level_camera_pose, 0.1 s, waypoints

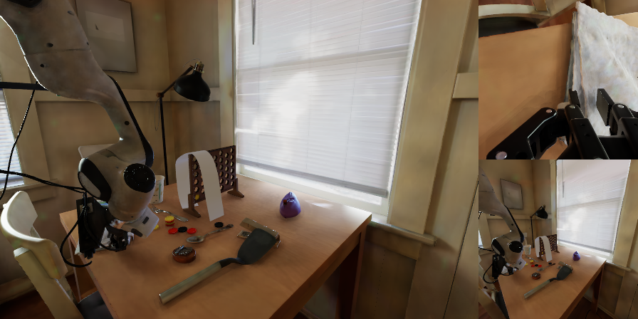R -394 407 648, -52 73 44, -39 -66 64, 26. Camera 431, 0 23 97, 100 0 0
R401602412448573544461434564026

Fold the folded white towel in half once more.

R401603412448574544460434564000
